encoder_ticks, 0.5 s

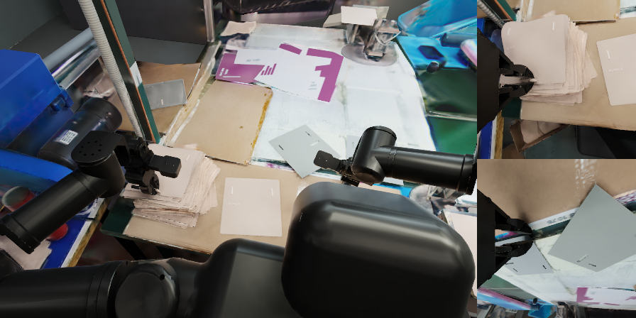R joints -97 -28 113 -96 -72 67 -19, 568 -167 12, 57 -15 -81, 78 -22 59, 16. L joints 64 75 59 -125 -10 21 -79, 325 463 69, 9 0 -100, -100 1 -9, 9. Camera -64 100 802, 61 13 -78, 21 -98 0
947,1732,3334,953,1226,2808,1829,16,2777,2899,2719,628,1938,2289,1148,9

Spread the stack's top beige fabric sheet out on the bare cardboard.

973,1710,3289,897,1160,2856,1619,0,2739,2870,2787,599,1949,2268,1084,0
